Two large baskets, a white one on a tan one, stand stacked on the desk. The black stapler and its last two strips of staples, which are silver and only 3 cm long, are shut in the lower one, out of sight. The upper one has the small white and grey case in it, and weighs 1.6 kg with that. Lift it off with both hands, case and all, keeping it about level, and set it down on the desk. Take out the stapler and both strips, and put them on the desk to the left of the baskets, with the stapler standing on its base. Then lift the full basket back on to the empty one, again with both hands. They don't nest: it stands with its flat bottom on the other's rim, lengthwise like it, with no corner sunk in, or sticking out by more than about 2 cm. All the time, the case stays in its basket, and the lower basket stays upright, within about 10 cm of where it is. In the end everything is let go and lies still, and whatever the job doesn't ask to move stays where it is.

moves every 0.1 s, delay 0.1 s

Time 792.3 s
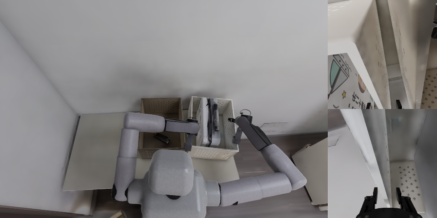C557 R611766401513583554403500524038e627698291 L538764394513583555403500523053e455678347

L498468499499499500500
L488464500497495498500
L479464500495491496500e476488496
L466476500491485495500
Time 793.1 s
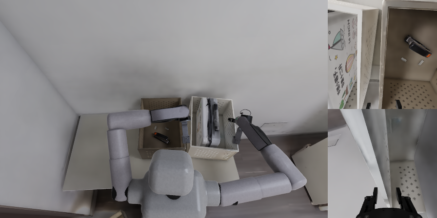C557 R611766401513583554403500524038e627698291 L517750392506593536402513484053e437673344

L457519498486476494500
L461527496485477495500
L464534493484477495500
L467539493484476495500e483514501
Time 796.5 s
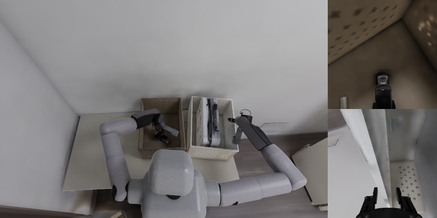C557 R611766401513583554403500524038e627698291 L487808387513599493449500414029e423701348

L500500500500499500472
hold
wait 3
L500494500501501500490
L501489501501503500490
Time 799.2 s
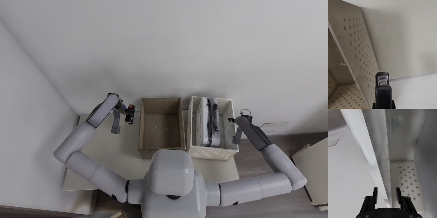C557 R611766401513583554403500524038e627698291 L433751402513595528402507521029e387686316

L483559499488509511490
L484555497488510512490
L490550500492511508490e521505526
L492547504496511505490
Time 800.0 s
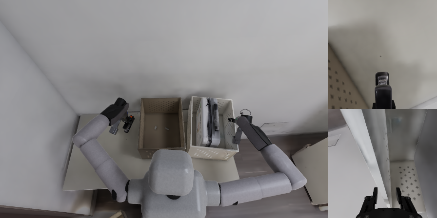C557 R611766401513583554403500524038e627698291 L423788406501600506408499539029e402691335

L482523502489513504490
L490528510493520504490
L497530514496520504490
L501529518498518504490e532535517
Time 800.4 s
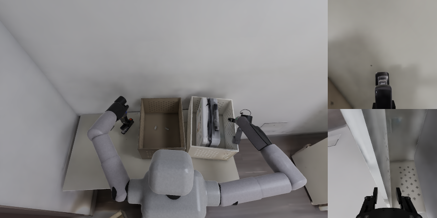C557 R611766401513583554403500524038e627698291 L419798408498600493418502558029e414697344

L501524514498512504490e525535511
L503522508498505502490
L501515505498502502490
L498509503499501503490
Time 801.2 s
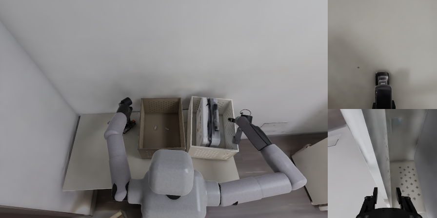C557 R611766401513583554403500524038e627698291 L419809412491599490429500570029e427711350

L499500501500500501530
L499500501500500501530
L499500501500500500526
L499499500500500500508
hold
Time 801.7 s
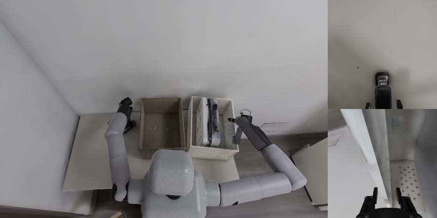C557 R611766401513583554403500524038e627698291 L419809413490599490429500570057e427711350

hold
hold
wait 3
L500494500
L500488500
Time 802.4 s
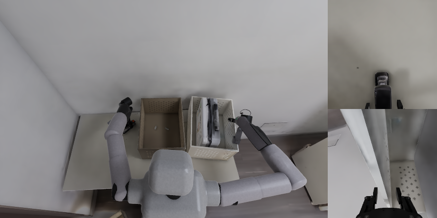C557 R611766401513583554403500524038e627698291 L419809413490599490429500570058e427710350

L501474501
L501464500
L503450502502500498500e476467491
L506441503504500496500e473463487
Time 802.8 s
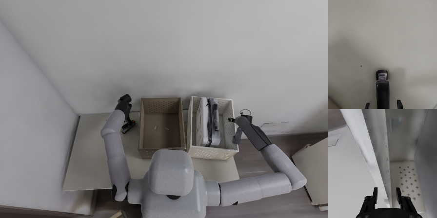C557 R611766401513583554403500524038e627698291 L418798412489599489429500570058e423702348

L518435505507500492500
L520433505508501492500
L526434505509502491500
L530435505509502490500
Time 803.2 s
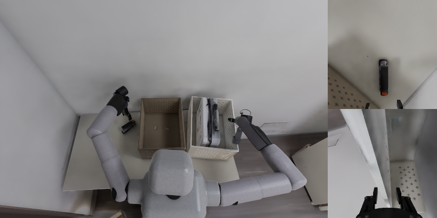C557 R611766401513583554403500524038e627698291 L425770414499600500429500570058e413686341

L540443505510502490500
L547450505510502491500
L559468503508503492500
L565481503507502492500
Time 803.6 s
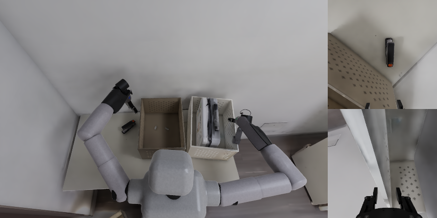C557 R611766401513583554403500524038e627698291 L442751417511599513430498571058e411679337

L568503499503501494500e513505510
L568516497501500495500e521504514
L559533495500498499500
L552543494498496500500
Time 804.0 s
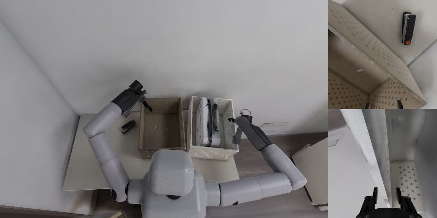C557 R611766401513583554403500524038e627698291 L468755417517597518428500569058e416682341

L547552490496495501500
L543555491496493501500
L540558490495492502500e536518516
L536559490496492502500e541516514
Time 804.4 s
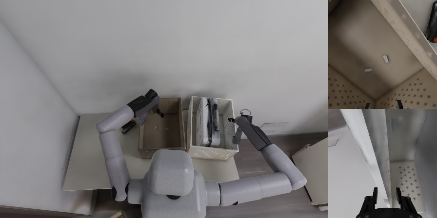C557 R611766401513583554403500524038e627698291 L486776414515598514421504561058e427691348

L527559492497492505500
L523560491497491504500
L519553492498493503500
L512546493499495502500
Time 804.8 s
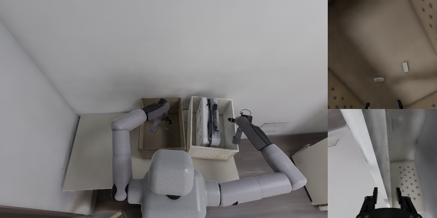C557 R611766401513583554403500524038e627698291 L496799411508599512414501551058e440699352

L506531496500497501500
L503522496499498501500
L502510499
L502504499
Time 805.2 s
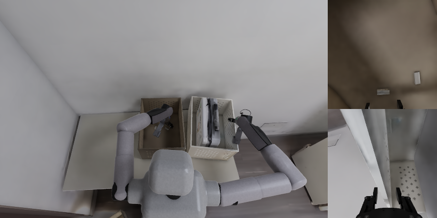C557 R611766401513583554403500524038e627698291 L497808410506599512413500549058e444705353

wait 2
L500502500
L500504500
L500505500
L500504500
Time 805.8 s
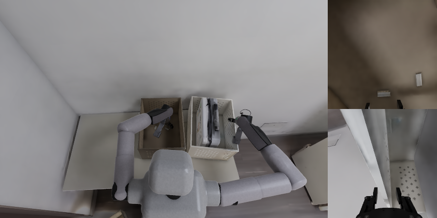C557 R611766401513583554403500524038e627698291 L497809410506599512413500548058e445706353

L500504500
L500505500
L500505500
L500505499
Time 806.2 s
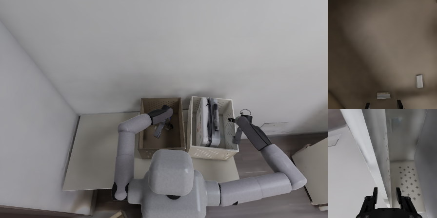C557 R611766401513583554403500524039e627698291 L497810410506599512413500548058e445707353

L500504500
L500505500
L499505500
L500505499
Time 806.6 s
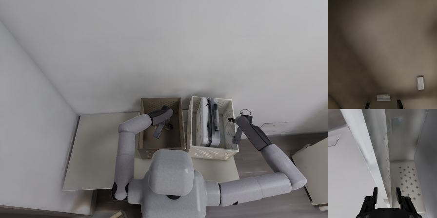C557 R611766401513583554403500524039e627698291 L497812410506599512413500548058e445708353

L500504499
L500505500
L499505500
L500505500
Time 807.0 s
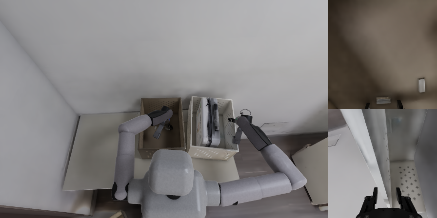C557 R611766401513583554403500524039e627698291 L496813410506599512413500548058e445709353

L500504500
L500505500
L501504500
L501504500
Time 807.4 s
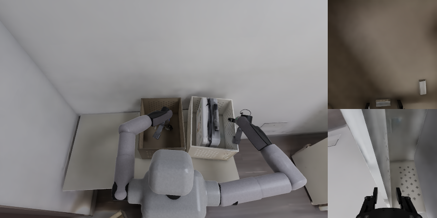C557 R611766401513583554403500524039e627698291 L496815410506599512412500548058e445710353

L501505500
L500505500
L500505500
L501504500
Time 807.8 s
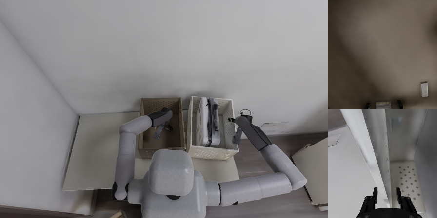C557 R611766401513583554403500524039e627698291 L496816410506599512413500548058e446711352

L500500500
L500500500
hold
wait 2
L500500500500500500460
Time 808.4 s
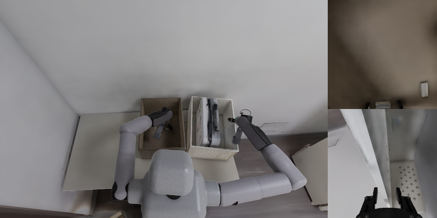C557 R611766401513583554403500524039e627698291 L496816410507599512412500548058e446711352

L500500500500500500460
L501501499500500500460
L500501499500500500471
L500500499500500500471
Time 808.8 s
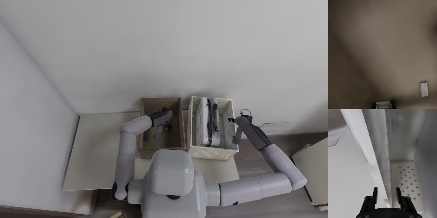C557 R611766401513583554403500524039e627698291 L496816410506599512412500548030e446711352

L500500499500500500471
L500500500
L500500500
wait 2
L500494500
L500488500
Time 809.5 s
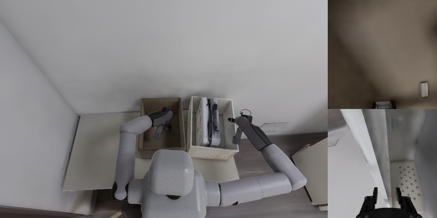C557 R611766401513583554403500524039e627698291 L496816410506599512412500548030e445710353

L499473501
L499462502
L493448502502500499490
L487440501503499498490
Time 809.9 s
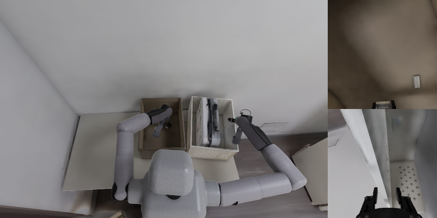C557 R611766401513583554403500524039e627698291 L495806409506599511412500548030e442704352

L478435501504498498490
L473435500504498498490
L467437498505497498490
L465438498505497498490
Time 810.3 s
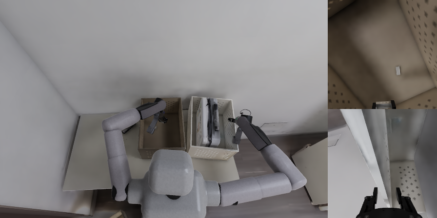C557 R611766401513583554403500524039e627698291 L484779408508598516411500545030e426687346

L461441496506496498490
L458443495506495499490e456478469
L453449492506495499490e454485465
L452453491506495498490
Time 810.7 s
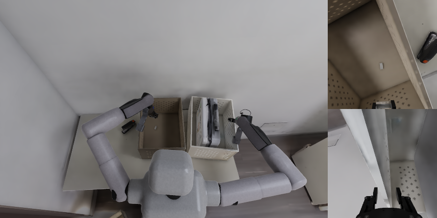C557 R611766401513583554403500524039e627698291 L470760406508597523408499540030e411678336

L446468488505494498490
L442480487504493499490
L442504484502493500490
L445519484500494500490
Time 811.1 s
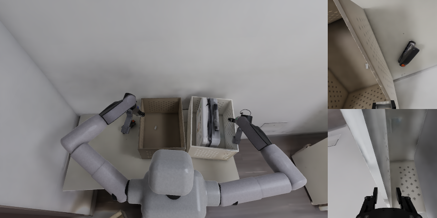C557 R611766401513583554403500524039e627698291 L445750400507595530405498530030e393679320

L456540480496495500490
L466552480494496500490
L477562478493498500490
L483564479493499501490
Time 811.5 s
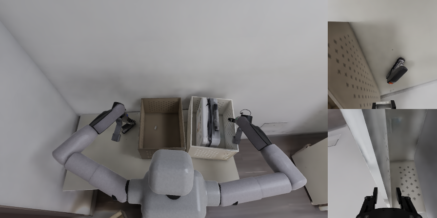C557 R611766401513583554403500524039e627698291 L430769393505597525403499525030e385688314

L489566479493499501490
L492567481493499501490
L494567483493500501490
L494566486495500501490e505526514
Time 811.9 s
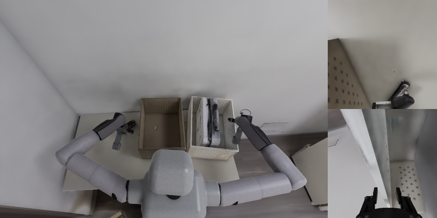C557 R611766401513583554403500524039e627698291 L427795386504599516403500525030e385696316

L496556491497500501490e505525512
L499547494
L500532498
L499522499
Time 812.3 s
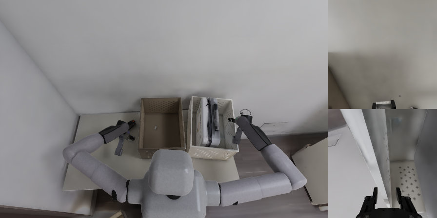C557 R611766401513583554403500524039e627698291 L427812383504599514403500525030e386703320

L499514500
L499510501
L499505501
L499501501
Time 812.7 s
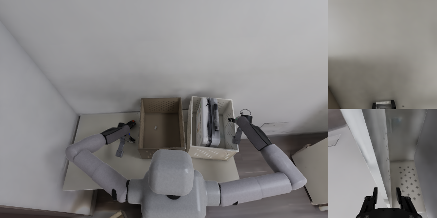C557 R611766401513583554403500524039e627698291 L427818383504599514403500525030e388705322

L499500501
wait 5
L499500501499500500514
L499500501499500500514
L500500500500500500512
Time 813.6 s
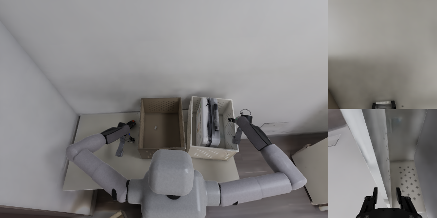C557 R611766401513583554403500524039e627698291 L426818384504599514403500525035e388705322

hold
hold
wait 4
L500495499
L500489500
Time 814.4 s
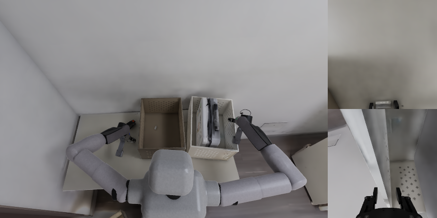C557 R611766401513583554403500524039e627698291 L426817383503599513403500525043e388704322

L501476502
L501466504
L502452509502498500500
L503443512503498500500
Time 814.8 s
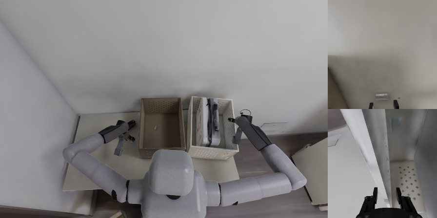C557 R611766401513583554403500524039e627698291 L426806383502599512403500524043e386701318

L505436517505498499500
L504434518506498499500e494488487
L505433520507498499500e497487491
L508434522507497498500
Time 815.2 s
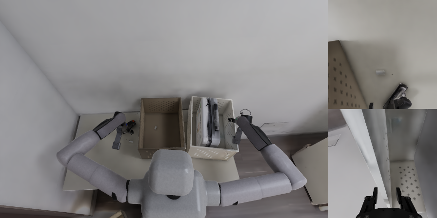C557 R611766401513583554403500524039e627698291 L427782388503599517402499521043e384694315

L513435523506498499500
L517436524506498500500
L527444523506499500500
L535453522505500500500
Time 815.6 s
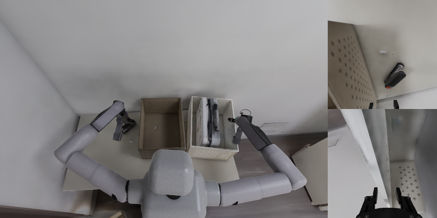C557 R611766401513583554403500524039e627698291 L434758396503597523402499518043e389685318

L547469521
L555480521501501501500
L559497518
L558509517499501501500
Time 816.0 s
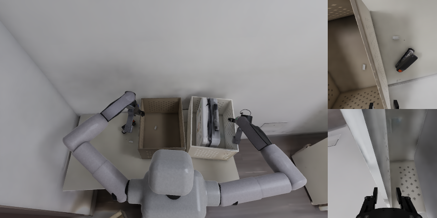C557 R611766401513583554403500524039e627698291 L455750404503597525402498518043e401678328

L551528514497500501500
L543539514497499501500
L529552511496499501500
L520559510495498501500
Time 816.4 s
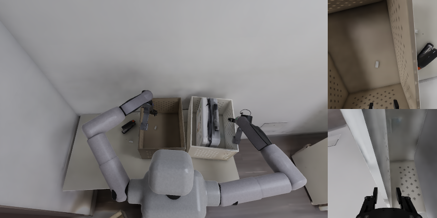C557 R611766401513583554403500524039e627698291 L470762409502598521402498518043e414680339

L510564508495497500500e516544521
L505565506496497500500e512548516
L503563503496497499500
L503560502497498499500
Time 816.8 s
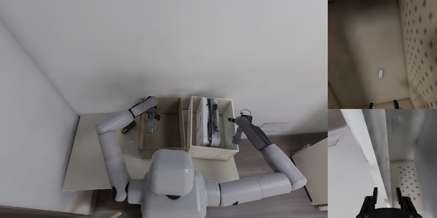C557 R611766401513583554403500524039e627698291 L474786412501599516401498515043e421695347

L500550501
L498542500
L499527501e504522501
L500518500499499499500e502517500
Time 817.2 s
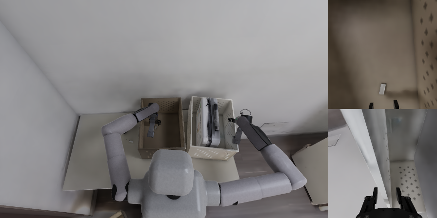C557 R611766401513583554403500524039e627698291 L473805412501599514401499515043e425705349

L502508500
L500502501
L502499502
L502498502
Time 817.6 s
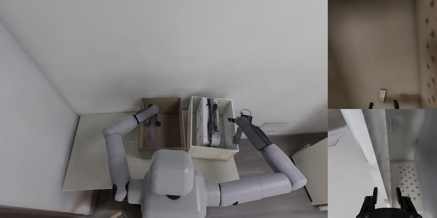C557 R611766401513583554403500524039e627698291 L473809412502599513401500514043e425709349

L502498501
L501498501
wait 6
L500507499
L501513498
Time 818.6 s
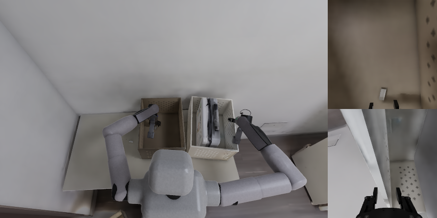C557 R611766401513583554403500524039e627698291 L474808413502599514401500514043e425710349

L500518497
L500519498
L499515498
L499511498
